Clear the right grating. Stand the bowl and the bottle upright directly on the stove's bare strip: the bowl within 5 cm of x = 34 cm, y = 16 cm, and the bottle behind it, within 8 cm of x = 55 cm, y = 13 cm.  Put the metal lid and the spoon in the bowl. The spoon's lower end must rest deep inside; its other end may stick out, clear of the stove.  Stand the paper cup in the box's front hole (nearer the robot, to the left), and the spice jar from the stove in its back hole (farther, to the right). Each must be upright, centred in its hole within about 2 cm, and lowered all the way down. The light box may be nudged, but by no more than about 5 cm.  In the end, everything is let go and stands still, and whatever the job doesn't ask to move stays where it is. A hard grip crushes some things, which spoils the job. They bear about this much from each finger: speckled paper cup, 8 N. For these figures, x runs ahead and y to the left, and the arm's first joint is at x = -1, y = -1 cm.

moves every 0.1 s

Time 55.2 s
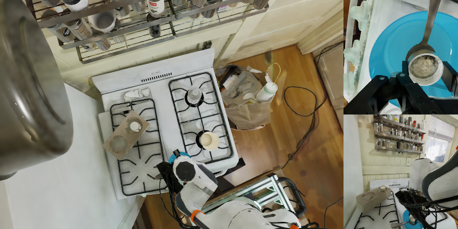C584 R513796221499600500451499587045e574648167

R502499498499500500511
R502499498499500500511
R500499500500500501505
R498498501
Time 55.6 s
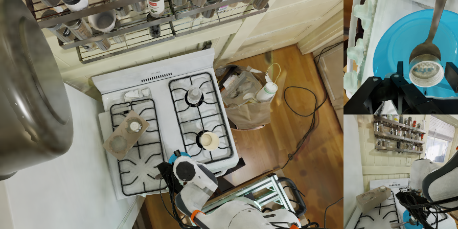C584 R514797220501600499451501587056e574648167

R498497502
R498497502
R498497502
R498498502
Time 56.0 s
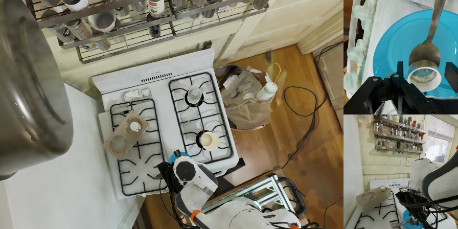C584 R514797220500600499452501587056e574648167

R498498502
R499499501
R499477501
R500455502
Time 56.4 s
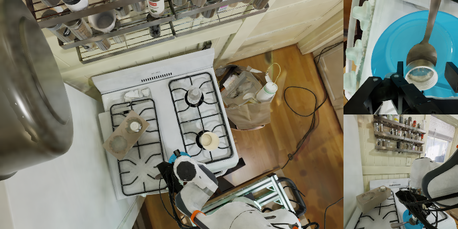C584 R513794221499600500451500587056e576647165

R508442508495497504500
R515435514490494508500
R522445521486491512506
R525459524483490513506
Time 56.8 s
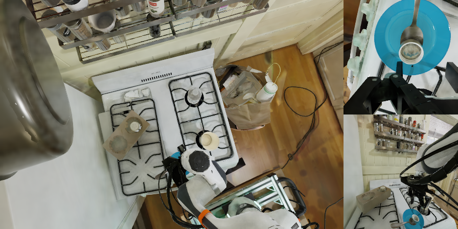C584 R517778226490599492447502585060e586646157

R525473525482489514507
R523481526481488514500
R522486528480488514505
R522488531480488513500
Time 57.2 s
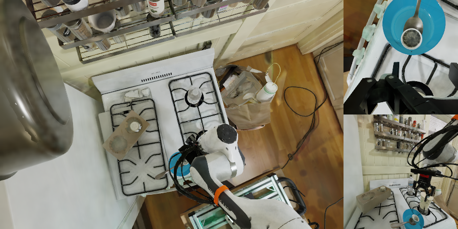C584 R526770233475593474437505577066e589646160

R521492534480488513506
R522494536479488513500
R522498537479488512507
R524500539479488512500
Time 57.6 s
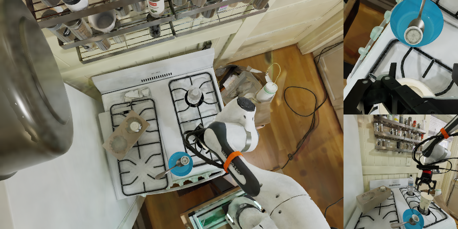C584 R533765241464582455427505568073e585647172

R524503540479488512505
R525505540478488512500
R526508541478487512505
R527510542478487512500
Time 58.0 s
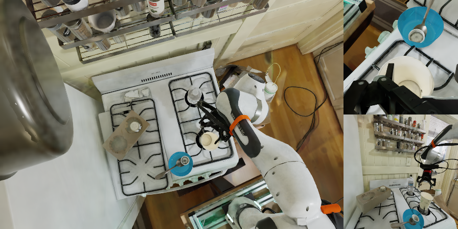C584 R540763250458567438419503558079e580654191

R528513542478487512510
R528514542478487512507
R528522540478487511505
R526528537479487511500
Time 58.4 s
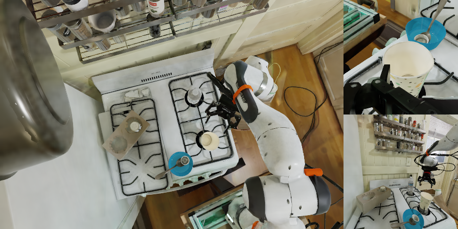C584 R548764260457548423412499548087e577668212

R519528529483489507500
R512532519487492503500
R506531510491494500500
R502528504493496498500
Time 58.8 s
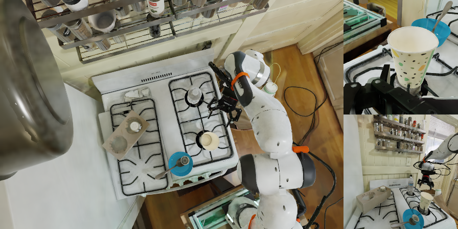C584 R552772265459537417410496543087e578682224

R501523500494497497500
R502519499495497497500
R503517499495498497500
R504517499496498497500
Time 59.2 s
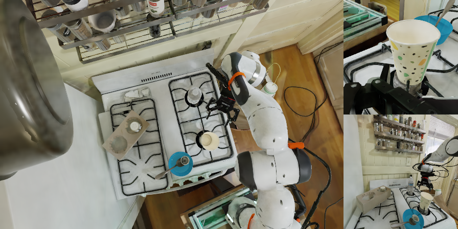C584 R551775264460536416409496541087e578685226

R504518499496498497500
R504519499496499497500
R504519499496499496500
R504517499496499496500
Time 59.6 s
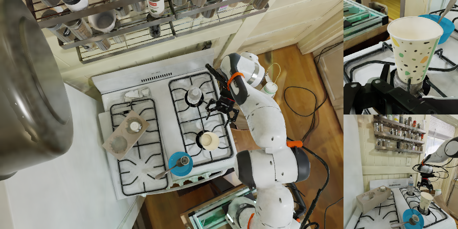C584 R551778264460534415409496541087e578687227

R504515500497499496500
R503512501497499496500
R503511501497499496500
R504511501497499496500
